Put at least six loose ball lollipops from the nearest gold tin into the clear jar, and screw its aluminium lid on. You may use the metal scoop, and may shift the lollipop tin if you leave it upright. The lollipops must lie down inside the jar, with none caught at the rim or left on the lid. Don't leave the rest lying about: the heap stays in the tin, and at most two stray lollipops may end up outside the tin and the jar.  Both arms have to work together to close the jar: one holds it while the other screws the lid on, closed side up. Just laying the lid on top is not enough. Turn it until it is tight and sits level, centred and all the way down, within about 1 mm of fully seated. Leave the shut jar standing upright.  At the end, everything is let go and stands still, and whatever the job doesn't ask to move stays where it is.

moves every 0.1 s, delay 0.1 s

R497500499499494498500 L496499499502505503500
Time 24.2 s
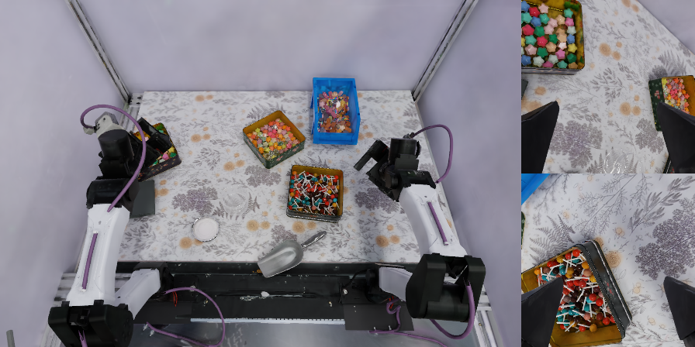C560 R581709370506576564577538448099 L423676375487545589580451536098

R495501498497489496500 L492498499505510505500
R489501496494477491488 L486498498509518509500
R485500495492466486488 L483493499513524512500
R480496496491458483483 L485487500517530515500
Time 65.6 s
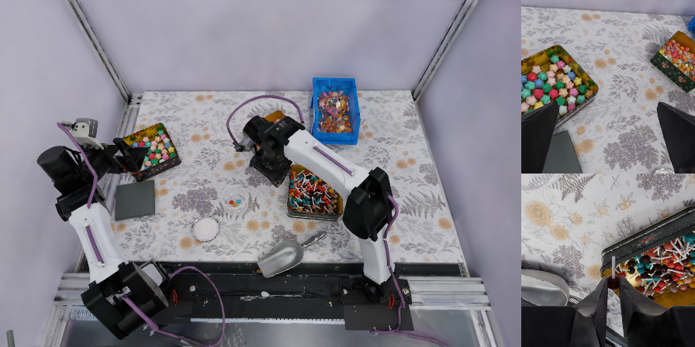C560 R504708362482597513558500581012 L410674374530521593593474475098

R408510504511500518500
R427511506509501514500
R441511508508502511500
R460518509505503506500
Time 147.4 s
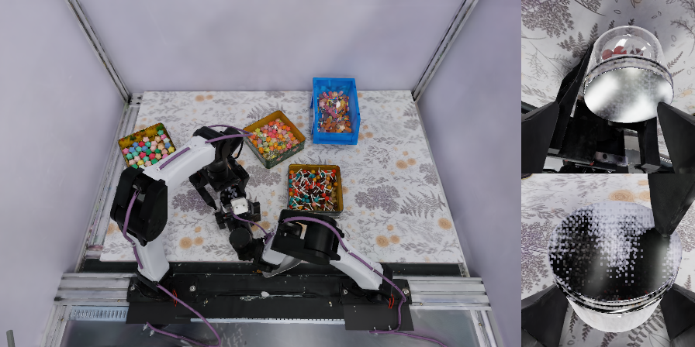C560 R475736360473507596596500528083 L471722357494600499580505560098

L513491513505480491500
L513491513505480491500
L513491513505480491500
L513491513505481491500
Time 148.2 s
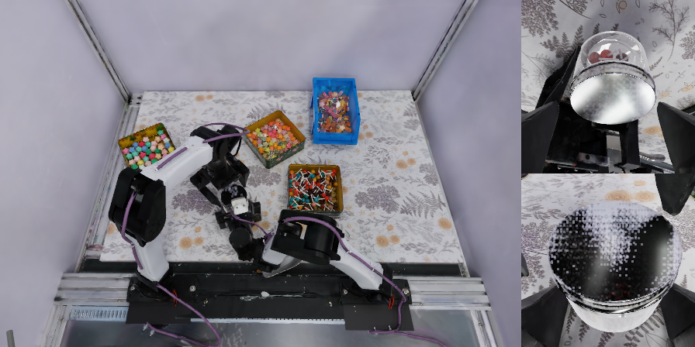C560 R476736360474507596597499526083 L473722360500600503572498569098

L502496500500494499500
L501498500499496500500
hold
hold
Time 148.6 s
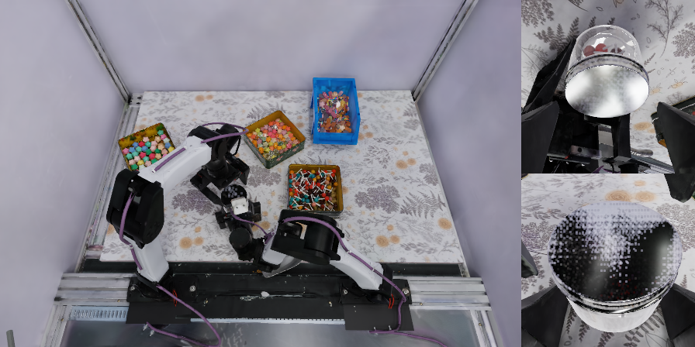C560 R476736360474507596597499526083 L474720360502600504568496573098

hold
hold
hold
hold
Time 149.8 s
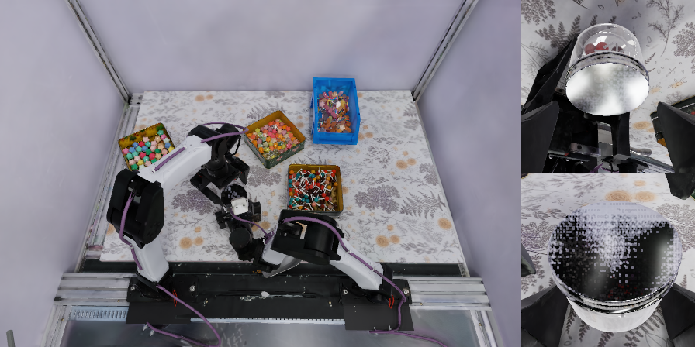C560 R476736360474507596597499526083 L474720360502600503567497574098

L501517499497501502500
L501512499
L501508500
L501507499
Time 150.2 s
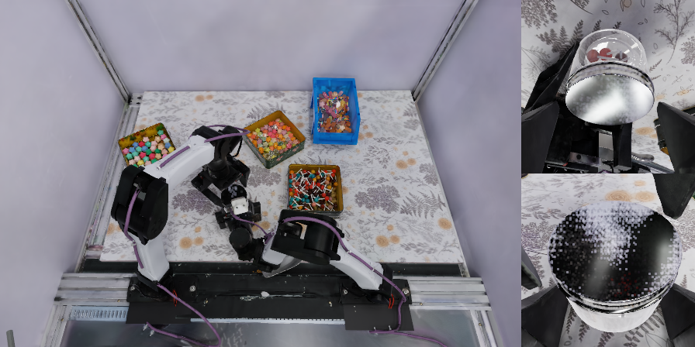C560 R476736360474507596597499526083 L474723360500600500567500574098

L501507499
L501507499
L501507499
L500507498
L499506497
L499504498
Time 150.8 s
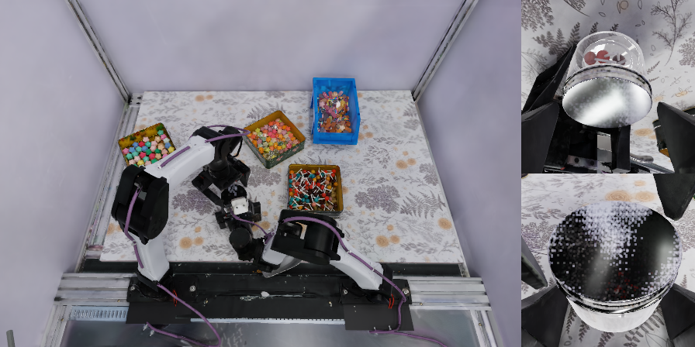C560 R476736360474507596597499526083 L474725360500600500568500574098

hold
hold
hold
L500500500500500500481
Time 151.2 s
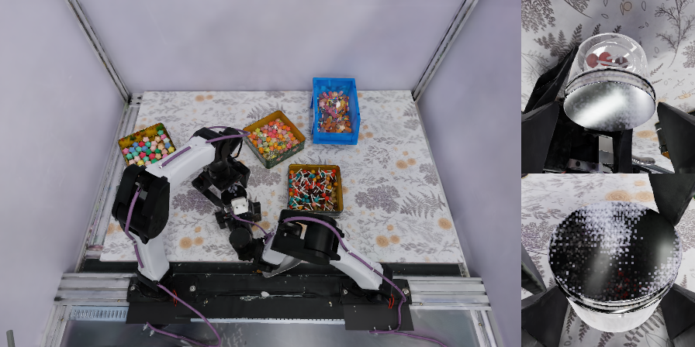C560 R476736360474507596597499526083 L474725360500600499568501574098

L500500501500500500481
L500502501499500500485
L500505500499500500493
L500506500499507500493
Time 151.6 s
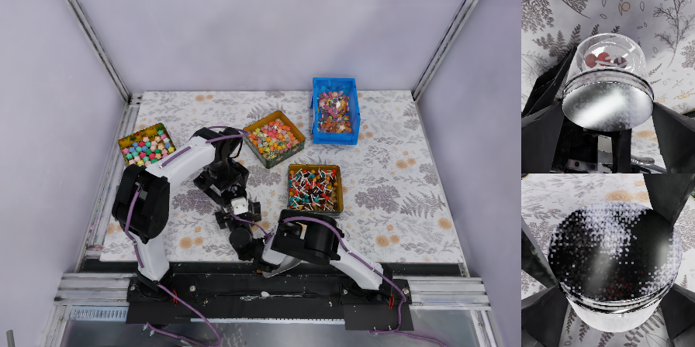C560 R476736360474507596596499526083 L474725360500600500568500573086

L501508500499514500493
L501508500499525501490
L501508500499537501490
L499507500500545501490
R496500498 L497507499501551502490
R493500497500496500490 L494506497501551503490
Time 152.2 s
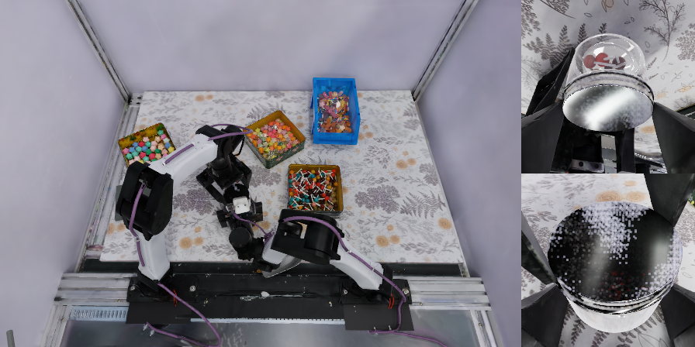C560 R478736361479507597598499522084 L476725362503600499579498562087

R492500496499495500490 L494505496501548504490
R492500497500495500490 L494504493500538505490
R492500497500495500490 L495504490499528505504
R493500497500495500490 L495504488497521505500
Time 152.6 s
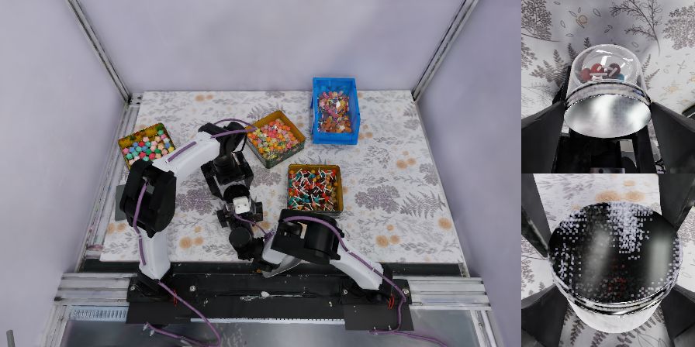C560 R478736361479507597598499522084 L476726364504600502591495541085

R493500497500496500490 L495504487497519505500
R493500497499496500490 L495504487497518505500
R493500497499496500490 L495504487497517505500
R493500497499496500490 L495504487496516505500
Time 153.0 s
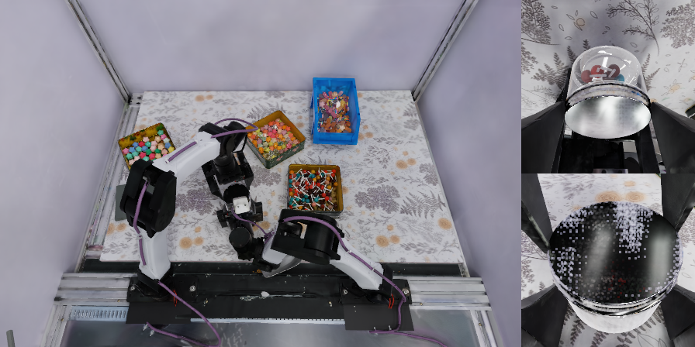C560 R478736361478507597598499522084 L476726364503600504593496536085

R494500497499496500490 L495504486496514504500
R496500498 L497504485494510502500
L499503485493505501500
R503500501 L501502486494500499500
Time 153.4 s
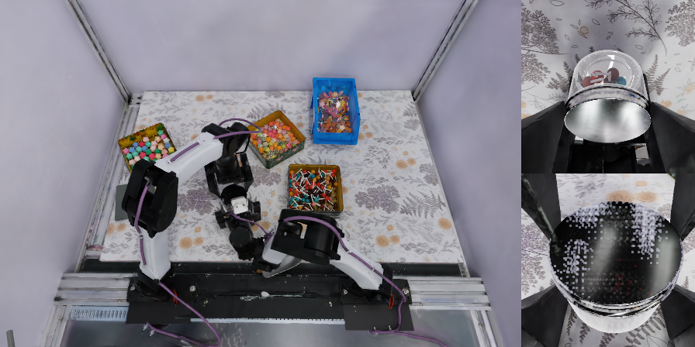C560 R475736361473507596596499527084 L474726364499600506597500522084

R504499501 L501501487494498499500
R505499501500504500490 L502501488494497499500
R505499501500504500490 L503501489494496498500
R506499501500504500490 L503501489494496498500
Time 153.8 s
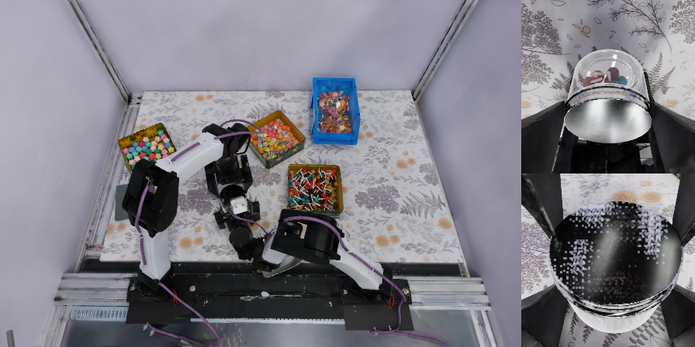C560 R474736360471508595596499529084 L474726364498600505598501521084

R507500502500504500490 L503500489495496498500
R506500501500504500490 L503501489495496498500
R506500501500504500490 L503501489495496498500
R506500501500504500490 L503501489495496498500
R507500502500505500490 L503501489495496498500
R507500502500505500490 L503501489495496498500
R507500501500505500490 L503501489495496498500
R507500501500505500490 L504501489495496498500
R507500502500505500490 L502496493495496498514
R507500502500505500490 L501491496495496498507
R508500502500505500490 L501480499495496497506
R512500503500508500490 L501466516503494496500
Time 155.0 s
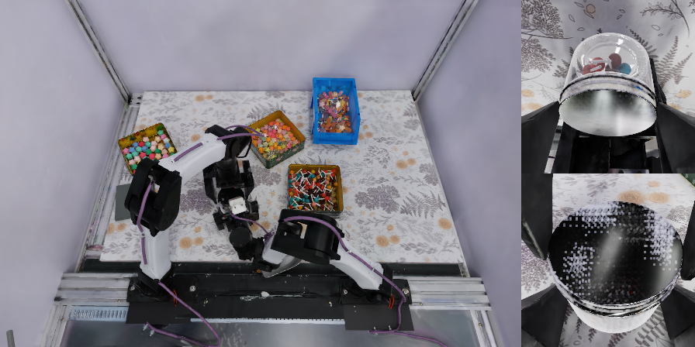C560 R473736360468508594595500532084 L473727357495600493598506517092

R513500504500509500490 L495454531509493495500
R512499504500508500490 L485450537510492496500
R512499504500508500516 L469447543509492497505
R511499504500508500516 L455444549509491497505
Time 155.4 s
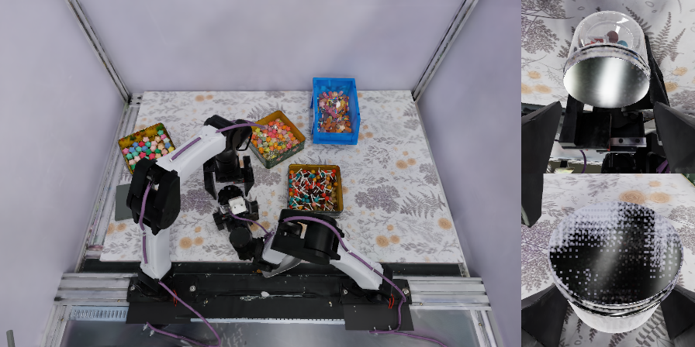C560 R473736360468508594595500532084 L472716361497600493599504515093

R511499503501507500514 L454451547508491498505
R508499502501505499500 L457459539508493499500
R507492497501504499500 L472473526507494499500
R507485492501504500500 L483482520507495500500
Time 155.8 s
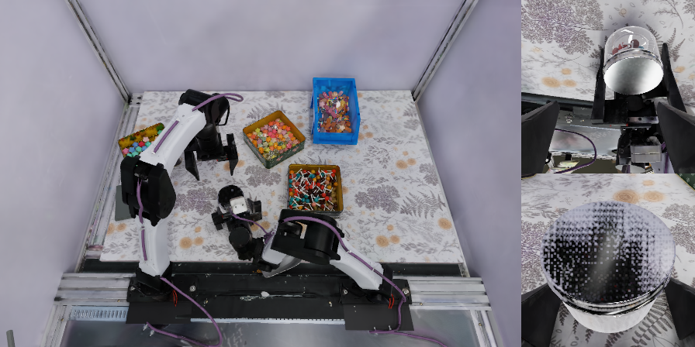C560 R474736360471508595596500529098 L461705369499600493598503518097

R508478487501504500500 L490488518508494499500
R508471483 L492489521510493499500
R511460472 L493490523511492498500
R512449464502501505500 L494490524512491498500
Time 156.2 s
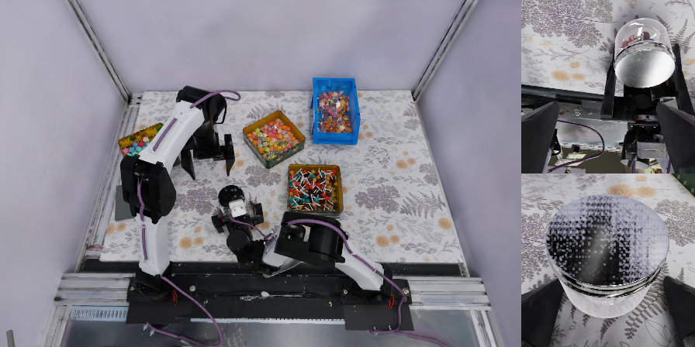C560 R476735356474511596596494527098 L460704368498599490599504515097

R512443464502502508500 L494490523511492498500
R509441469502503512500 L496492518510493499500
R506453484502504514500 L499494512508495499500
R506469494502504512500 L501496507505497500500
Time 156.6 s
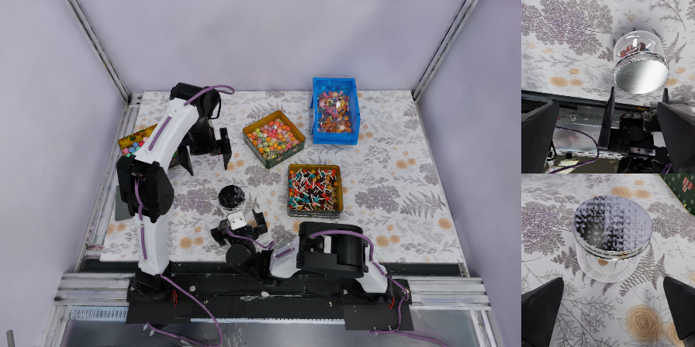C560 R479723343471512595595490530098 L459703373500600496598501522097

R505479502502504511500 L501495502503499500500
R503482503501503512500 L500495499
R500480503501503513500 L500495498
R499479503501503513500 L500495498
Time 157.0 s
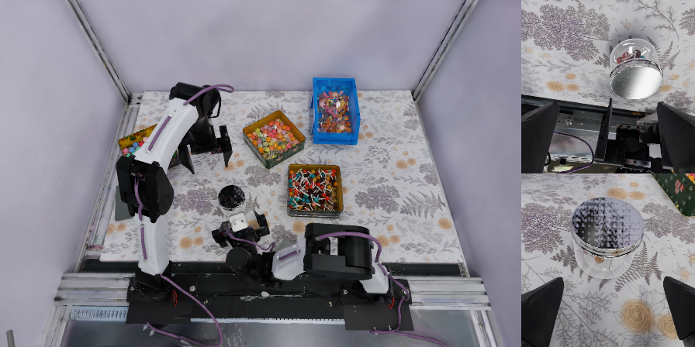C560 R480724343473512595595488529098 L459703374500600498597501524097

R498478503502502513500 L500497498
R498479503502502512500
R497483502501501511500
R497488502501501508500
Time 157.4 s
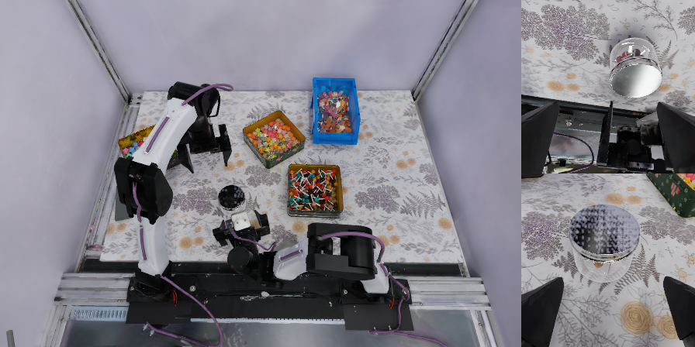C560 R481721343474510596596493527098 L459702374500600499597500524097

R497493501501500505500
R498497501
hold
R499502501
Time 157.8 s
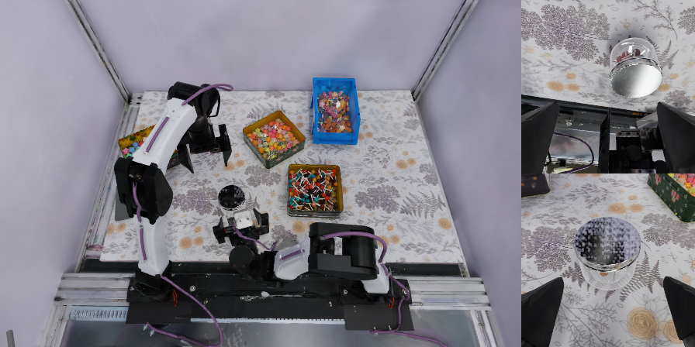C560 R480718343474507596597500526098 L459702374500600499597500524097

R500504500
R500504500
R500504500
R500504500
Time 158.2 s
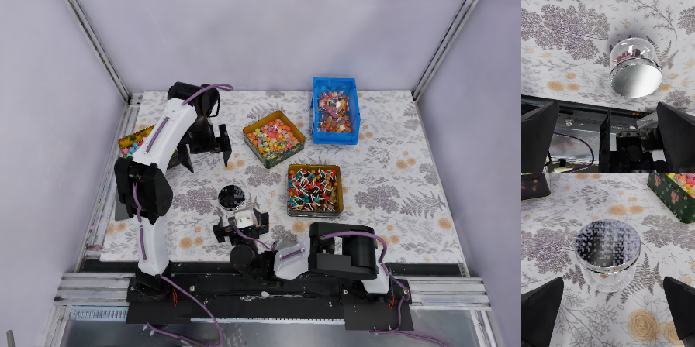C560 R480717344474507596597500526098 L459701374500600499597500524097

R500504500
R500504499
R499504499
R499504499
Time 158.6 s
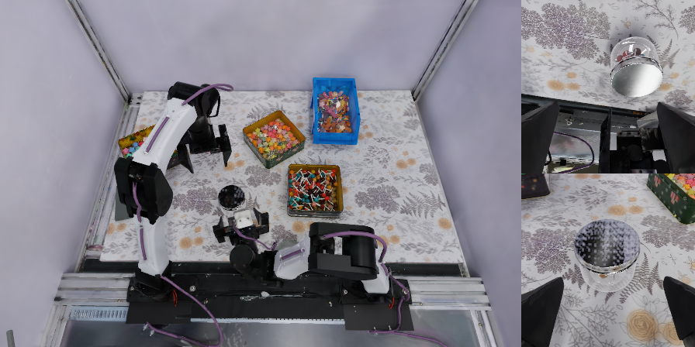C560 R480718344474507596597499526098 L458701373500600499597501523097

R499504499
R499504499
R499504499
R499503500
R500503500
R499501499
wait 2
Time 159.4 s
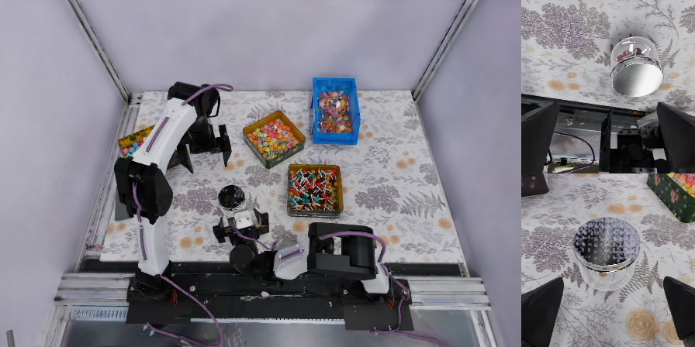C560 R480718344474507596597498526098 L458701373500600499597501523097

hold
hold
hold
hold
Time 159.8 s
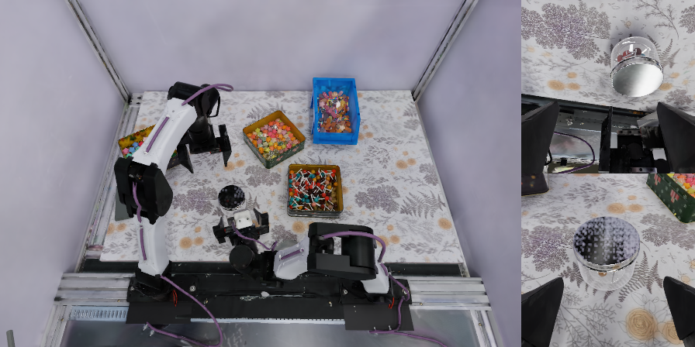C560 R480718344474507596597498526098 L458701373500600499597501523097

done
